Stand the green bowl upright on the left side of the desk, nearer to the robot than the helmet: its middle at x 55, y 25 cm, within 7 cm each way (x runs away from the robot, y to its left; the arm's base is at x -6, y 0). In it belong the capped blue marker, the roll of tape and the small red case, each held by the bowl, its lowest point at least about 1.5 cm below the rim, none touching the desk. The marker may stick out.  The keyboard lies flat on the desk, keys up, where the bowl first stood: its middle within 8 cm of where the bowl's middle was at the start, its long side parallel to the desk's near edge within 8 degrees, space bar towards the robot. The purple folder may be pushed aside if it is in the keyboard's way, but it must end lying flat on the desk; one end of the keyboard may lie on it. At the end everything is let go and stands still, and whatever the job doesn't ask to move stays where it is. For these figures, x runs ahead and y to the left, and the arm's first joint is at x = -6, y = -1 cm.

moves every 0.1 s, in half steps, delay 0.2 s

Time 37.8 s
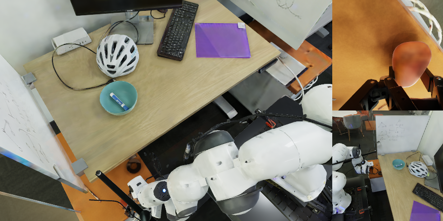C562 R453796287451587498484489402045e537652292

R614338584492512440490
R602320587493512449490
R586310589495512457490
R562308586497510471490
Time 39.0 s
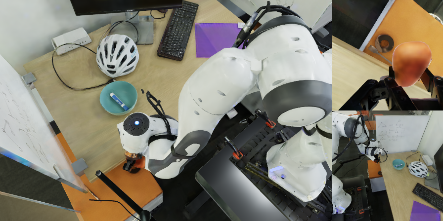C562 R466730322486599500463494407045e555585321

R440422666510532522490
R428444670513534525490
R417460675513538530490
R408474676513540532490
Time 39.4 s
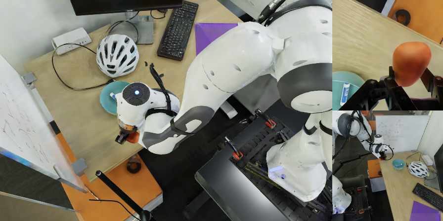C562 R461717341479598506455496411045e561579325

R402486678512542535490
R400508677512540535490
R400526677511540534490
R416574634508532526490
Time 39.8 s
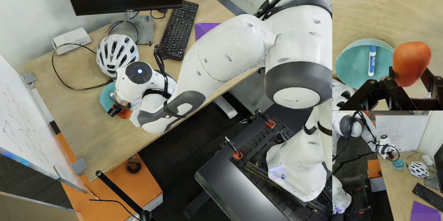C562 R451710369466592518440493421045e557583328

R432614594507524520490
R448630551505514514490
R456626531502510510490
R463594524501508509490
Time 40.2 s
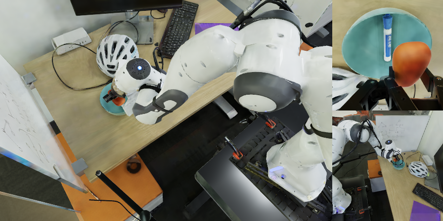C562 R444719387460588526431490429045e549595332

R464564522501506509490
R467530523501506509490
R469508522501506509490
R473498521501506509490
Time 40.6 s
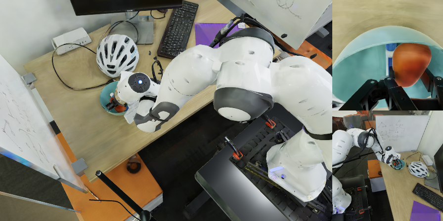C562 R442735387460588527430490429045e542606334

R478494520500506507490
R482496520500508507490
R482498520500508507490
R485500518501506504490
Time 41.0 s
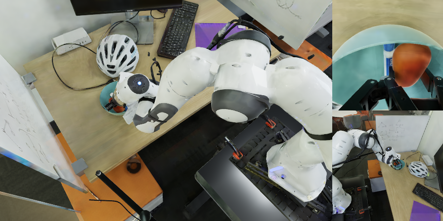C562 R441736388459587528430490429045e541609334

R488502511
R493502505
hold
hold
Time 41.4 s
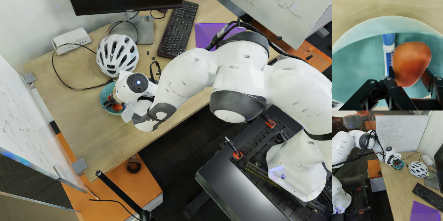C562 R439736390458586529428488431045e541610334

hold
hold
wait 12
R504500499500500500516
R504500499500500500516
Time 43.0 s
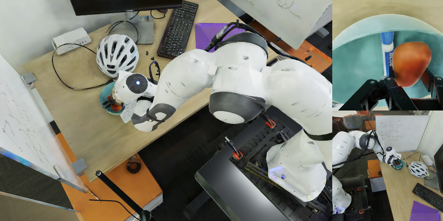C562 R438736390458586529428488431045e540611334

R503498500500500500516
R502498499500500500510
hold
hold
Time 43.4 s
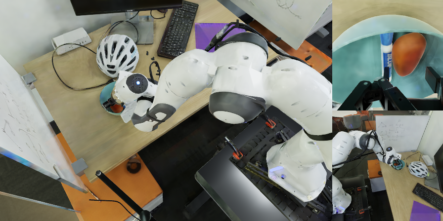C562 R438736390458586529428488431059e540611334

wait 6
R500486500
R500474500
R500446500
R502422499
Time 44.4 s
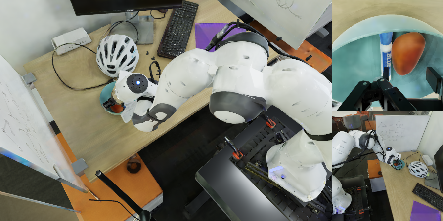C562 R439736390458586529428488431061e540610334

R518404473495500493500
R534394447494502487500
R559424403488504479508
R578456367483506473508
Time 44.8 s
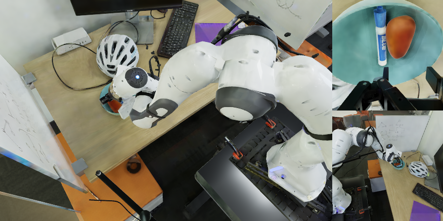C562 R437725389457585529428487432061e544603332

R591490344479508470512
R596508338478510469506
R595518343479510470510
R593520350481510472505
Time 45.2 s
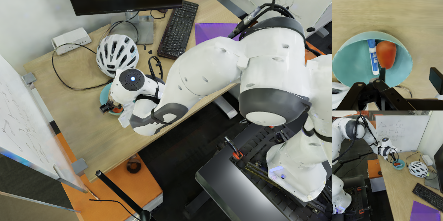C562 R446718371467592523425490434072e550590323

R590530357483510473508
R587540363487508475500
R583562374494506477507
R577582383498504480500
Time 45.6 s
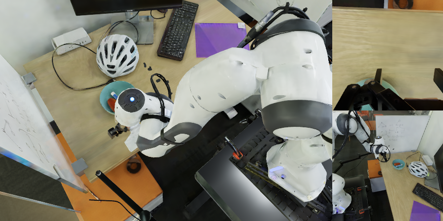C562 R460722347482597516422495438082e554584314

R567610407507500485500
R554634428514496488500
R532658455522494497500
R516674474529492504500
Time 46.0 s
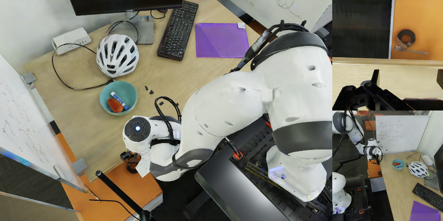C562 R473734328492599514421503439087e554586305

R489684488532492514500
R464688494533492523500
R434680500532496531500
R413672505531498537500
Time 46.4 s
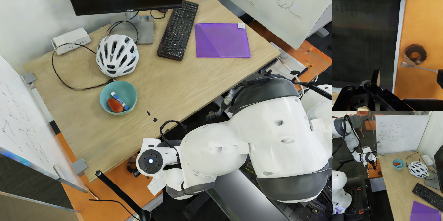C562 R480756322491596525422509438087e547601290

R405648508526500538500
R403628507522500538500
R416602505516498533500
R429582503511498526500
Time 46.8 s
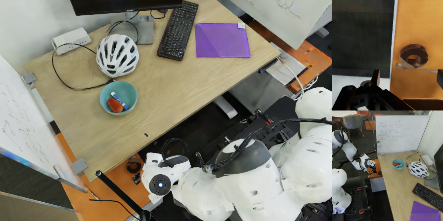C562 R474776323477589539420505441087e545628273

R451560500506496515500
R466544497503496508500
R478532496
R484526494
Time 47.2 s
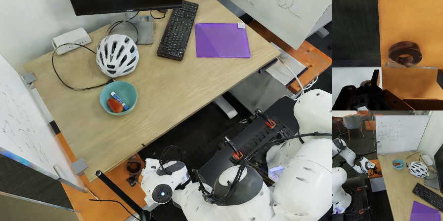C562 R466784324466583544419499441087e548645267

R491526494
R495528493
R498528497
R500522497
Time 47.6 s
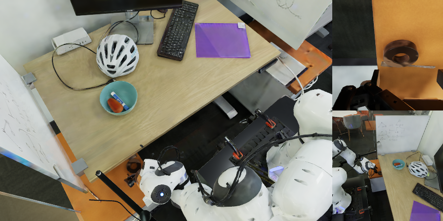C562 R464785324465583544420498440087e548648267

R500516497
R500508497
hold
hold
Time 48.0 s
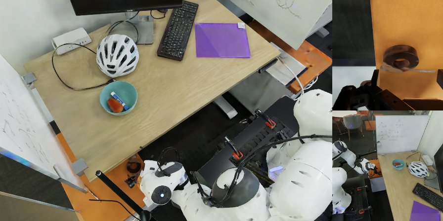C562 R463788323464582544420498439087e549651267

R503496500
R503496500
R503496500
R503496498
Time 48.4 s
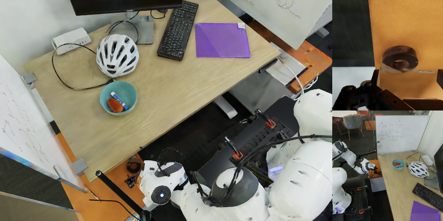C562 R463788323464582544420498440087e548651268

R503496498
R503494498
R502494499
R503496500
R504496502
R506498501
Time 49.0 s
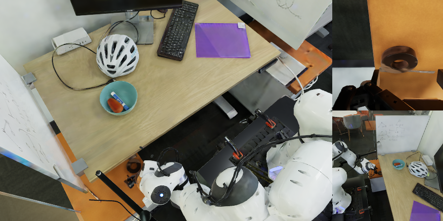C562 R463788323464583544420497440087e548651268

R506498501
R506500501
hold
hold
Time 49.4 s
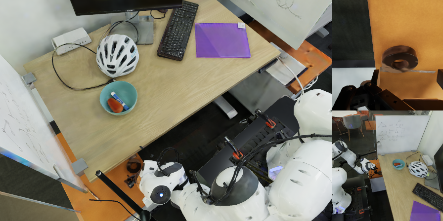C562 R463788323465583544420497440087e548650268

hold
hold
hold
R497512502
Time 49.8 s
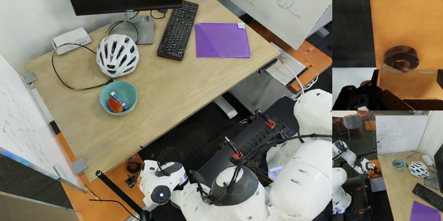C562 R464788323465583544420498440087e548651268

R496526508
R490550517
R482572527
R468580542
R457580550
R456568548
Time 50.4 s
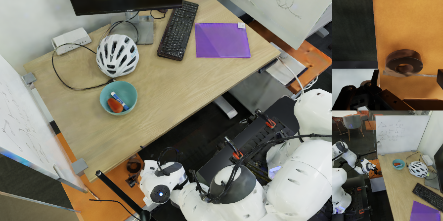C562 R464791325467583544420499441087e547653270

R455554541
R466538524
R474528511
R482522503
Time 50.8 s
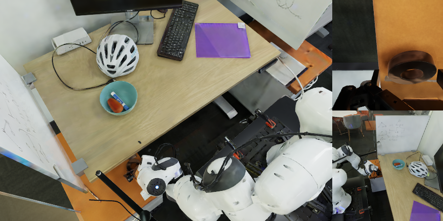C562 R461798331467584544419499441087e545660276

R487520499
R490518502
R492518503
R493516505
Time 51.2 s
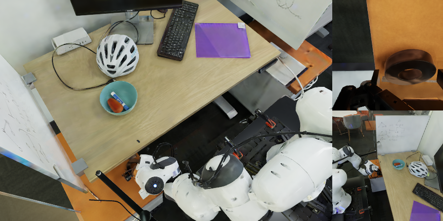C562 R459799332466584543419498441087e544661278

R495512503
R496506501
R497502500
hold
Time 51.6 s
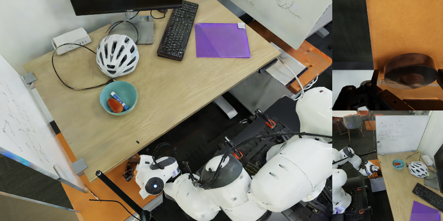C562 R458802333465583544421499439087e545664279

R499496498
R502496499
R502496499
R504498499
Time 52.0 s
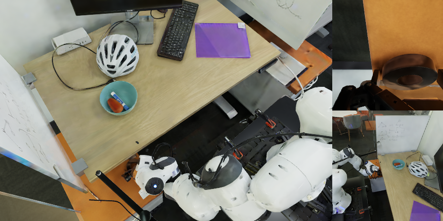C562 R457802333465583544421498439087e545665279

R504498499
R504498499
R504498499
R503498500
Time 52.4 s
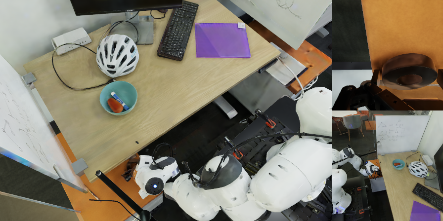C562 R457802333465583544420498440087e545665279

R503498500
R503498500
R503498500
R503496500
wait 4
R500498500498500501460
R500498500498500501460
R500500500500500500460
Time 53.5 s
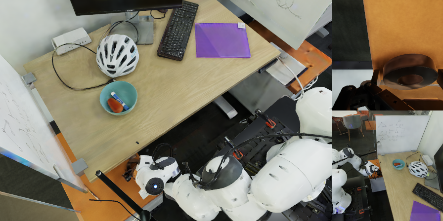C562 R457802333465583544420498440086e545665279

R499500498498500501460
R500500497498500501460
R500500497498500501460
hold
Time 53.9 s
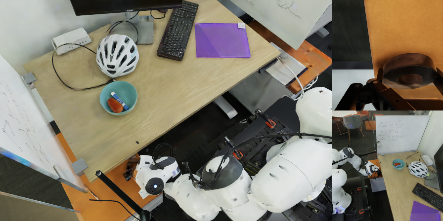C562 R458801333465583544420498440075e545665279

hold
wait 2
R503488493
R506474491
R516446481500498497490
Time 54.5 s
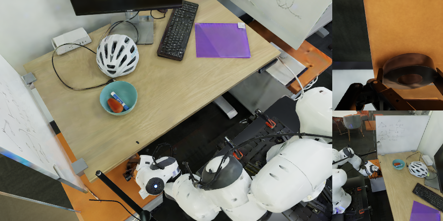C562 R458801333465583544420498440075e545665279

R527422472501496494490
R553398458502484482490
R579382445503474469490
R601364439500464458490
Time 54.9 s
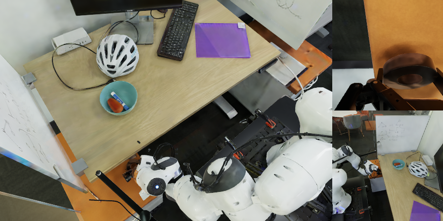C562 R459795330464583543421497439075e545658275

R615350437498460452490
R604330454492470457490
R591314473485482461490
R563302500478498472490
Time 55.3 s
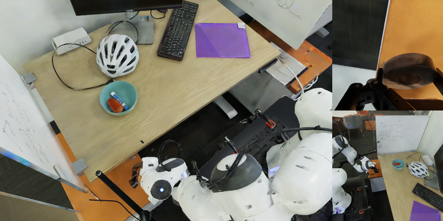C562 R469779321470587539431509428075e546634272

R540298519472510481490
R513296540469520490490
R496300554468528496490
R481314577471528501490
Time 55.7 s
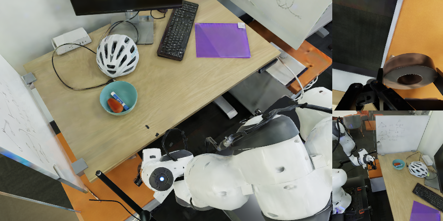C562 R477756318480593532433510426075e549606279

R470328594476526504490
R460356621486518508490
R451380639494514512490
R443412657504506512490
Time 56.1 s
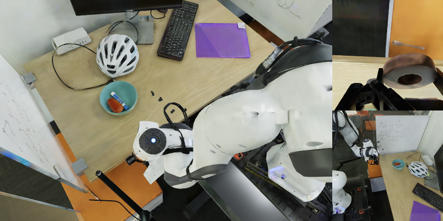C562 R473726329482596520422498438075e559582300

R434436668511500512490
R425460679519494513490
R416474688525490514490
R410488697530488515490
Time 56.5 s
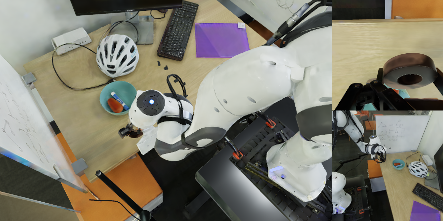C562 R468714346477595519420493441075e564576310

R407498702535486515490
R407520702536484514490
R407536699536484514490
R422582654528486509490
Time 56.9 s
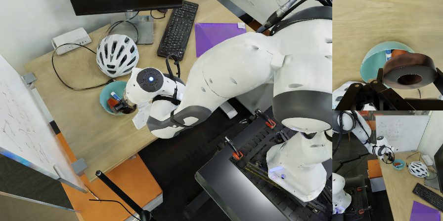C562 R460708370468591527422492437075e559579317

R437624610521488505490
R451638566514492502490
R458634541511492502490
R464604532508494501490
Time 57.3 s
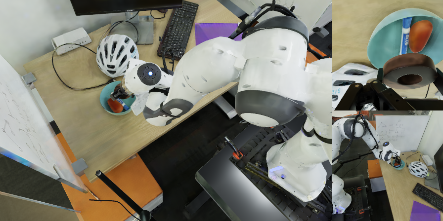C562 R452718392461585537426495433075e548593324

R466576531507498503490
R470542533505500504490
R472520534503502505490
R476508532
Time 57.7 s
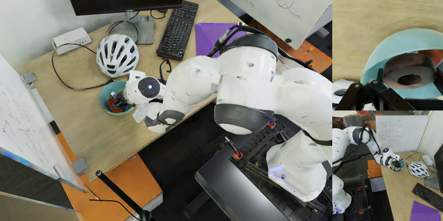C562 R451733392461584537428498430075e541605326

R480504531
R482506530
R483508529
R486508525
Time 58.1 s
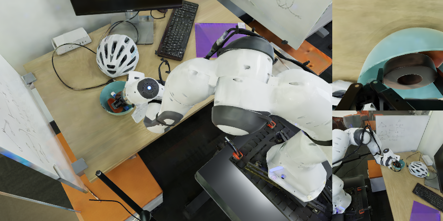C562 R449734393460584538429498430075e540607327

R490508517
R493506507
R496502501
hold
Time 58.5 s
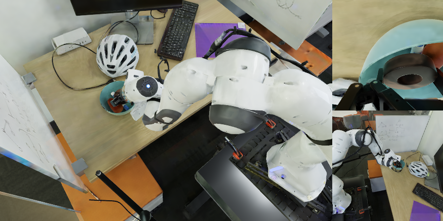C562 R448735397460583539428497431075e540609328

R500498497
R503496498
R503498498
R503498498
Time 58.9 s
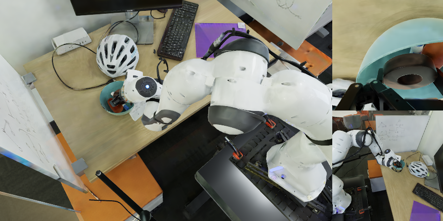C562 R447736397459583539428497431075e539610328

R503498498
R503498498
R503498498
R503498498
R503498498
R503498498
R503498498
R503498498
R503498498
R504498499
R504498499502500499514
R504496499502500499513
R503496500502500499513
R503496500500500500508
hold
